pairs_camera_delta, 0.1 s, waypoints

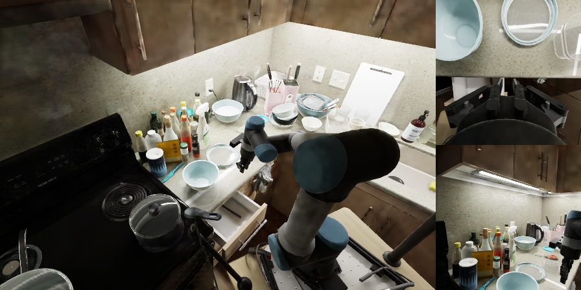R 130 113 1122, -8 71 70, 68 -48 55, 26. Camera 920, 0 -76 -65

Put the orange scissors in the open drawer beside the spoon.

position x=+10 y=-107 z=+79 rotation rx=-0.7 ry=-0.3 rz=-0.9 grip=+1
